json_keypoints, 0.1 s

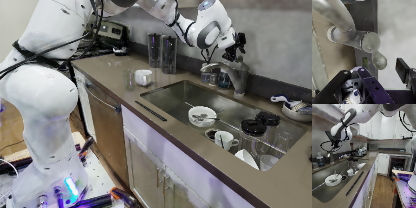R 869 -24 228, 73 -10 -67, 67 -9 74, 49. Camera -17 -506 467, 53 70 -48, 79 -61 -1
{"arm": {"points": [780.9, -12.1, 309.0, 845.9, -21.1, 202.8, 891.7, -27.1, 253.5]}}

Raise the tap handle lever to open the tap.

{"arm": {"points": [812.9, -13.3, 317.3, 878.4, -22.6, 211.6, 923.7, -28.5, 262.0]}}
